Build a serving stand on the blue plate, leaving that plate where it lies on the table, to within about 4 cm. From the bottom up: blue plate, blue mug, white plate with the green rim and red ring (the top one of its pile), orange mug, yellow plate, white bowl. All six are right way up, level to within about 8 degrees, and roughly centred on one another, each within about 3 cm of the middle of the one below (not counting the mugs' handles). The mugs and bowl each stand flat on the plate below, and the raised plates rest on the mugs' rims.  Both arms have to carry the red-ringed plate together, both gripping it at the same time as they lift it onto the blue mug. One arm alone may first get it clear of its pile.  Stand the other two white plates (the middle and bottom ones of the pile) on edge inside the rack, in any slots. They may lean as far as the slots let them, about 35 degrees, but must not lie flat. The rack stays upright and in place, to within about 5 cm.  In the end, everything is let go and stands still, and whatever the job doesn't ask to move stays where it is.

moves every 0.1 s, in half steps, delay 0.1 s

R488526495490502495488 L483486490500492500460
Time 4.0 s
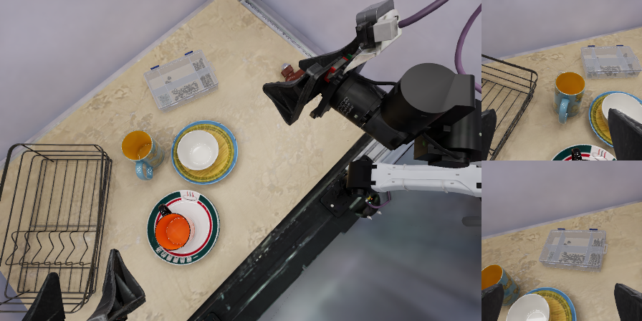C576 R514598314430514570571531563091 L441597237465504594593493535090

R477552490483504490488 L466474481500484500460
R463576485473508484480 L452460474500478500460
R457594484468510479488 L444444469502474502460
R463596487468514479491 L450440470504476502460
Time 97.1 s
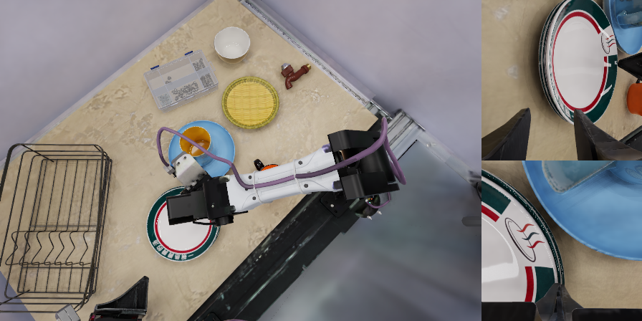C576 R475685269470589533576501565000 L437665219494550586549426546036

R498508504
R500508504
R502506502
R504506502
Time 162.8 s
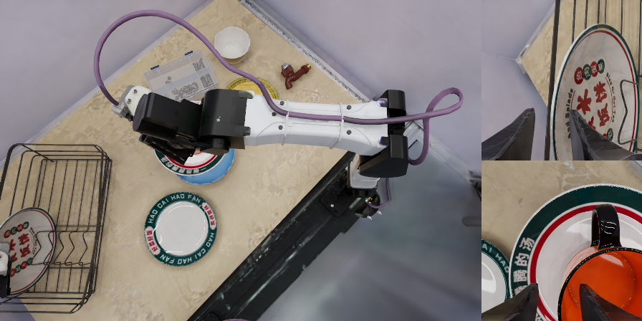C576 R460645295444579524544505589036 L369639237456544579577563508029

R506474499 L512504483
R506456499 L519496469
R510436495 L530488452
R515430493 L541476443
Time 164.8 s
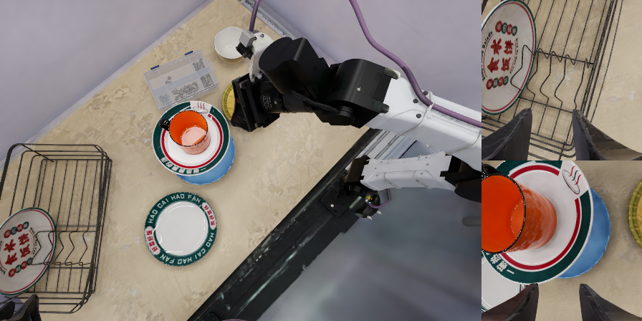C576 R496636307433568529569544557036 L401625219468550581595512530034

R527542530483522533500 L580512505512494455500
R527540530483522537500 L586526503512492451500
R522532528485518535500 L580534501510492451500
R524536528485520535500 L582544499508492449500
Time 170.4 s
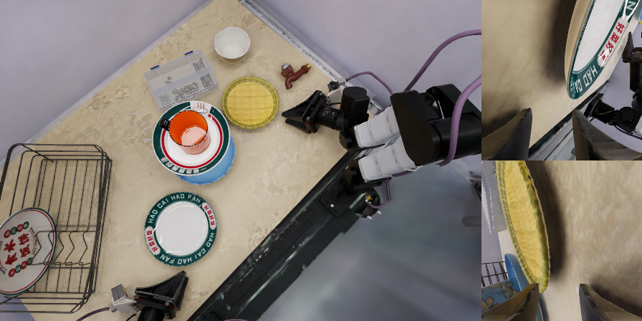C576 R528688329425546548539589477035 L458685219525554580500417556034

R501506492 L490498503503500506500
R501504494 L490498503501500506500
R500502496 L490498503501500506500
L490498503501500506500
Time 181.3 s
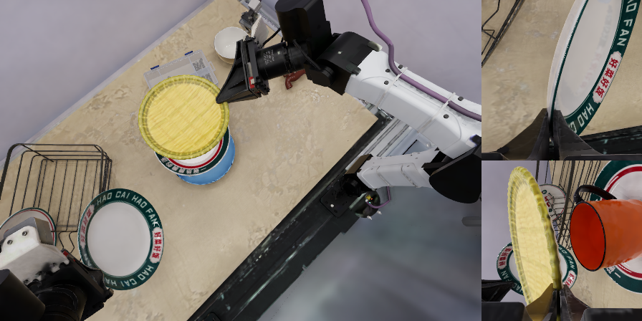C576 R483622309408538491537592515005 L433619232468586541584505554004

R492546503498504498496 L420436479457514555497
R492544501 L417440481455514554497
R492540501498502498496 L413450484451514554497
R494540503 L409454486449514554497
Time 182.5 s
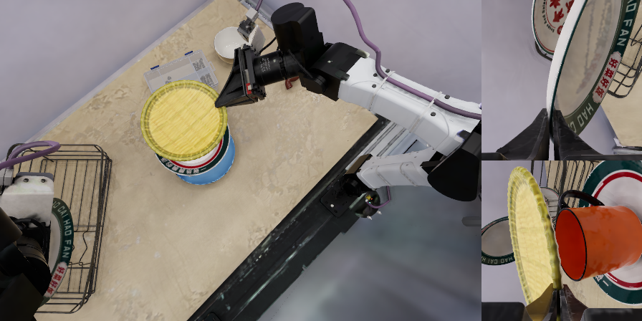C576 R482629310408538491537592515005 L406612236433573513574567507004

R498528498 L459494484493492530497
R500528498 L468496479498490526497
R500528498 L472496476498490524497
R500524498 L474490474498488522497
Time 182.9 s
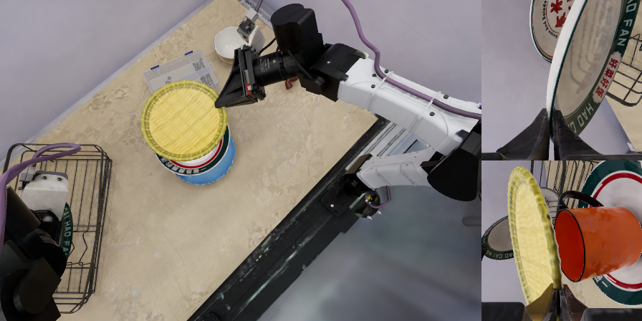C576 R482630310408538491537592515005 L403617237430571512571570502004

R498514500 L474488474498488522497
L474488474496488520497
L474494474496488520497
L476496472494488520497
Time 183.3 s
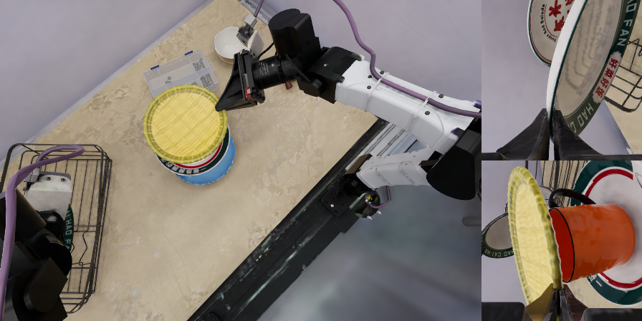C576 R482632309409539490538592514005 L403619238430570513571571503004

L476494472496488520497
L476488472496488520497
L476480472496488520497
L476478470496488520497
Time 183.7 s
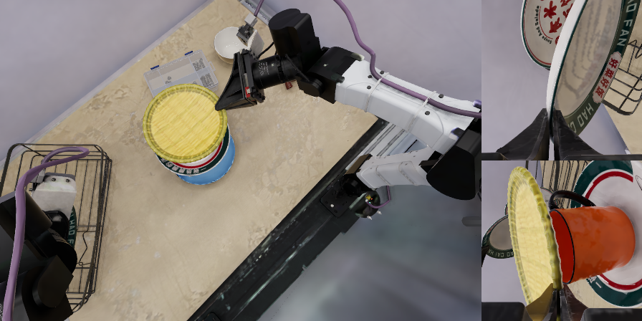C576 R482632310408539491538591514005 L403621238430570513571571503004

L476478470496488520497
L476478470494488520497
L478478470494488518497
L482482478495490514497
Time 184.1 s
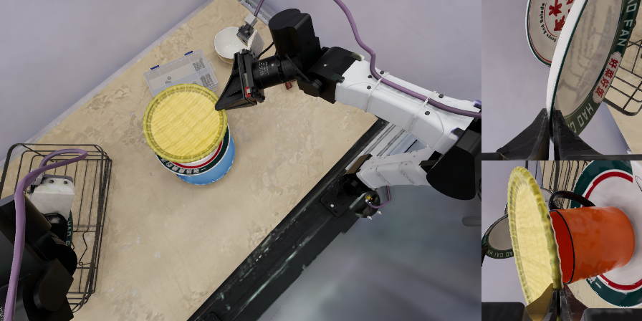C576 R482632310408539491538591515005 L402620237427568512569573504004

L489488485495492510497
L495494492496494506497
L498498496
hold
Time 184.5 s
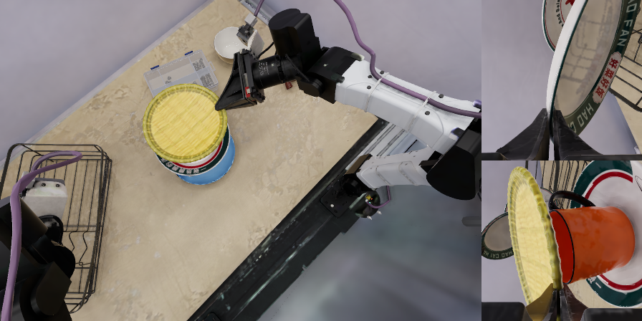C576 R482632310408539491538591515005 L400618234423564508564576505004

L502504500
L502506502
L502506502
L502506502
L502504502
L502504502
L502504502
L502504502
R500504500 L496520504
R500510500496500500496 L490536505494502497497
R500514500 L485554507494502496497
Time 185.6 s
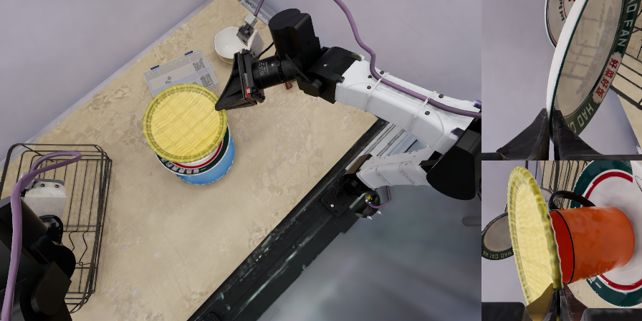C576 R482632310409539491538591514005 L400619234423563507564577505004

R500514500 L481564508497502494497
R498508502 L477562510501502492497
R496504504 L477558514505502490497
R496502504 L477554516507504489497
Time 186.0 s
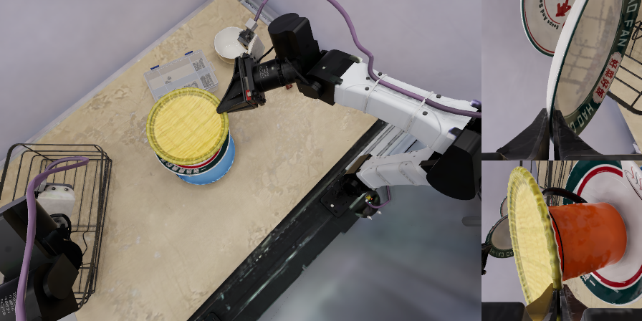C576 R483635309409541490539591513005 L398626233425566503566575502004

R496504504 L476554518507504487497
R496504504 L474552518506506482497
R496502504 L474550518506506482497
R496500504 L481538516505506484497
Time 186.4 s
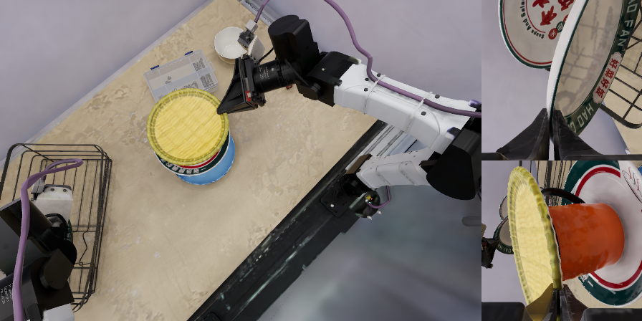C576 R482636309409540490539591513005 L394634233429571502571571503004

R496500504 L485532517505506486497
R496502504 L485526515505506486497
R496502504 L483524515505506486497
R496502504 L485518515507506489497
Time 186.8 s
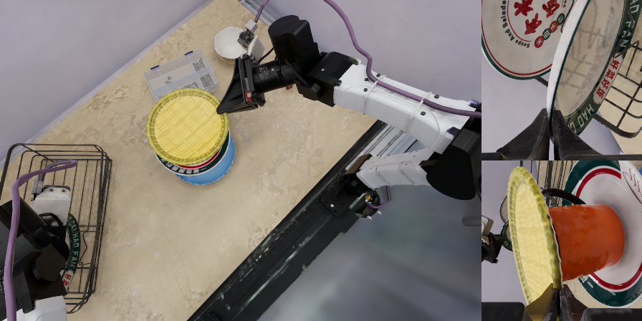C576 R482636309409540491539591514005 L392640233434575502575566503004

L487510517509506491497
L487506517509506491497
L487510517509506487497
L485514517507506487497
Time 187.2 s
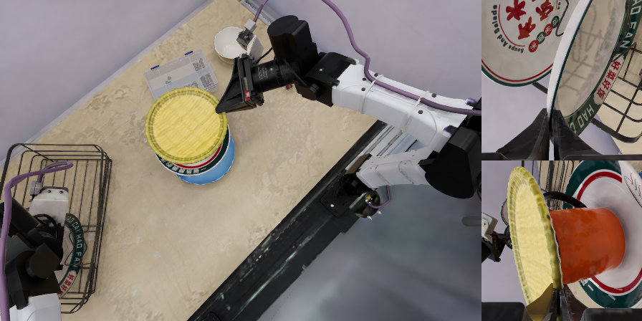C576 R482636310408539491538592514005 L391642233437577502577563502004

L488514517507504489497
L491514515507504491497
L495512514507504493497
L495512514507504493497
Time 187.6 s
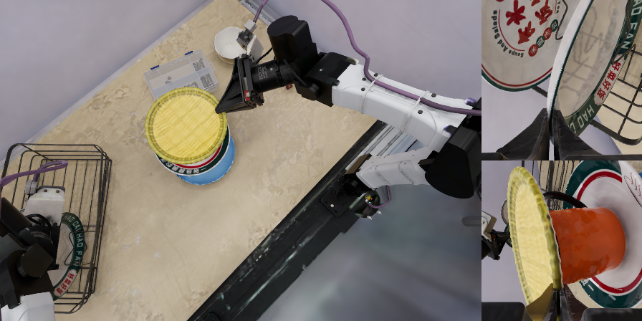C576 R482636310408539491538592513005 L390642233439579503579561502004

L495512514507502493497
L495512514507502493497
L497512512507502493497
L499512510504502494497
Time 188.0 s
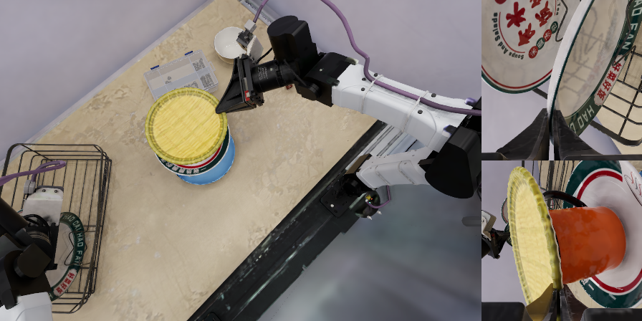C576 R482636310408539490538592513005 L389642234439579504580561502004

L501510508
L501510508
L501510508
L501510508
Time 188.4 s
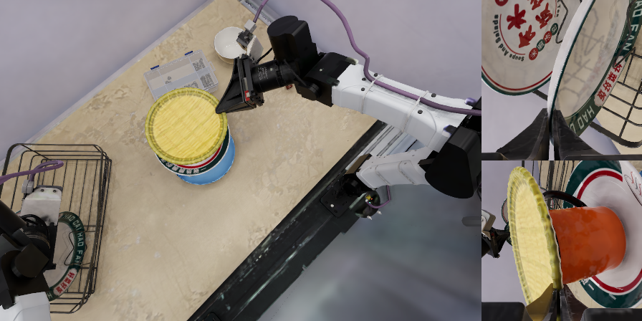C576 R482636310408539490538592513005 L389642234440580504580560502004

L504510504
L504506500
L505498488
L505498488
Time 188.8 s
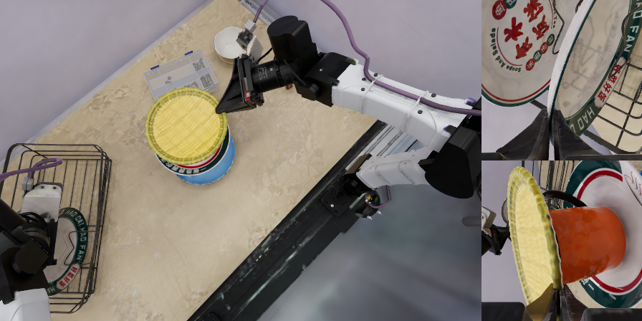C576 R482636310408539490538592513005 L388644236441581507581559503004

L505498490
L505498490
R502500500500500498532 L505498490496498500526
R500500500500500498532 L505498490496498500526
R500502500500500498528 L507498491498500500523
R500502502 L505498492
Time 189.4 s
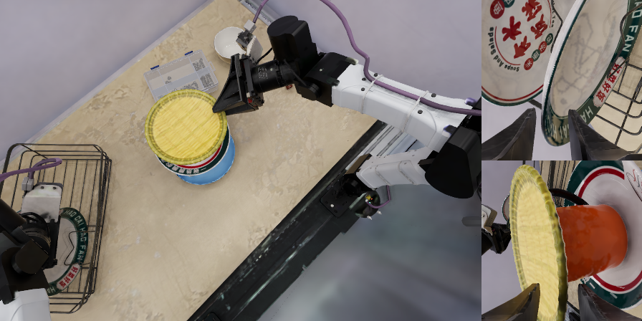C576 R482636309408539489537592513034 L389644236442581507581558504028

R502502504 L503496494
R502502504 L500488498
L498486500
L498486500
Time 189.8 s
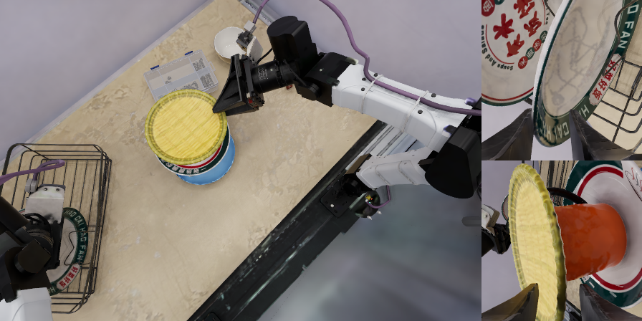C576 R482636309409539489538592513035 L389645235443582505582557503029

L498486500
R498494504 L498490500
R498488504 L498494502
R514482505 L508482499
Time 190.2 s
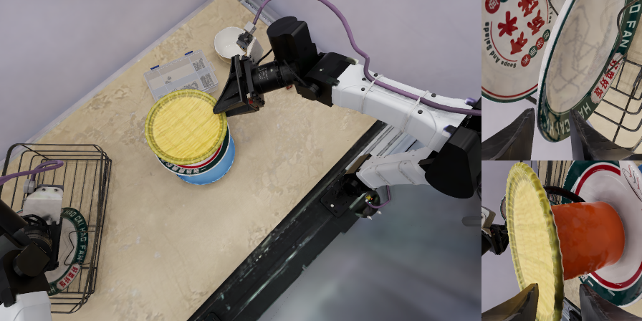C576 R482636309409540489539591512035 L389644235442581506581558503029

R529478509 L518470498
R550474506 L530454497
R566464506 L534440497
R574458500504498502500 L538434497
